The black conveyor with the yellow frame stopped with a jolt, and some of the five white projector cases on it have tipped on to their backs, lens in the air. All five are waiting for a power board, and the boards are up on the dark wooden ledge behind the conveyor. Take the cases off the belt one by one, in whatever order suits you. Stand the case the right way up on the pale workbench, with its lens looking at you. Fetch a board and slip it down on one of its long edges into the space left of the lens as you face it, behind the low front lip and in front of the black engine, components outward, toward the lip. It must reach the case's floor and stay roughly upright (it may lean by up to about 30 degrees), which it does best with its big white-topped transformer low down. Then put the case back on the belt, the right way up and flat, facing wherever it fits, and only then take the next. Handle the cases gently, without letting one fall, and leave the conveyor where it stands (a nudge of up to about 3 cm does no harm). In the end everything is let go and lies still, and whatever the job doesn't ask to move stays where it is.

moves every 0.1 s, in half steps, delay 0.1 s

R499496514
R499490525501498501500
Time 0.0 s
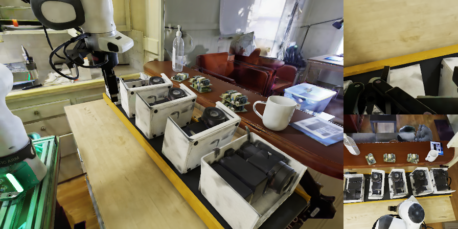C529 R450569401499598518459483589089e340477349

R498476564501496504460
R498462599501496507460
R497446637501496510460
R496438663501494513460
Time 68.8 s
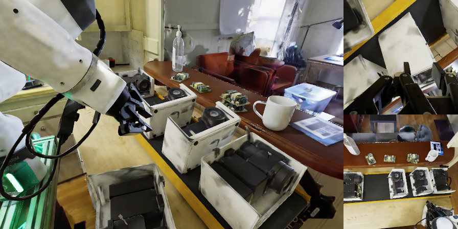C529 R487566355549574546490452587038e353471359

R616450614470454500500
R620468618473458500500
R623482618474462502500
R625500621474468502500
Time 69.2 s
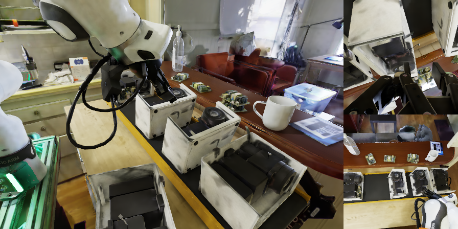C529 R503553374544578546465468588038e363469360

R630512620475474499500
R635528623475482496500
R638542626476490495500
R639558630476496495500
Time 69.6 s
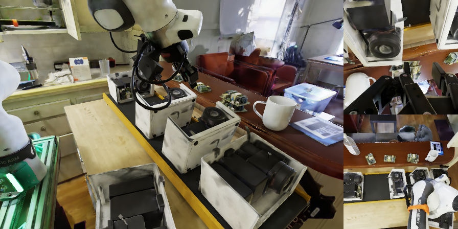C529 R519550392542580542452480585038e377468364

R639570633478502493500
R640578635479506492500
R642582636481506490500
R631588619485506492500
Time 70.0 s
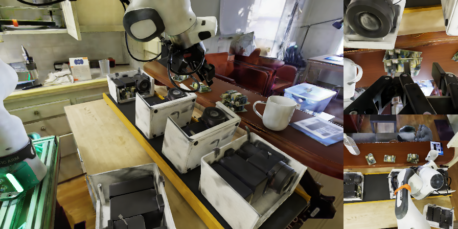C529 R535556410548581533451493587038e394471371

R622592603489506494500
R595586570492504497500
R574576546494502500500
R551556530
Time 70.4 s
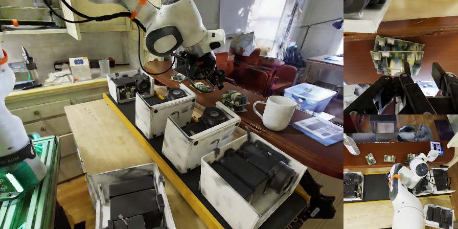C529 R549565423552581528453499588038e409476378

R534538520
R522526518
R515524516
R513526515
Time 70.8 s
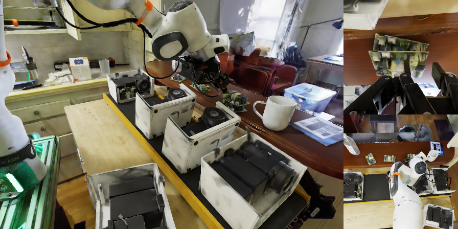C529 R553568424553580528453500588038e414479380

R511528515
R509528513
R508520512
R504510507
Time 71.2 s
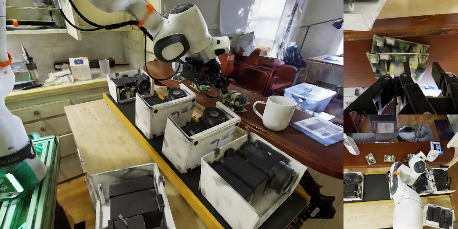C529 R554570426552581527453500588038e415480380

R501502501
R499496499
R496496496
R494496497
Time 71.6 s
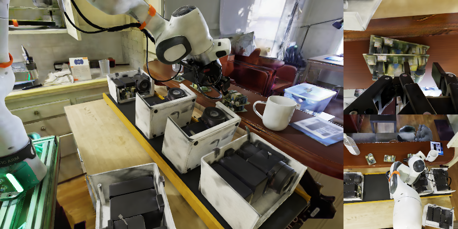C529 R555571427552581527453500589038e417481381

R494498497
R493498498
R494498500
R494498500
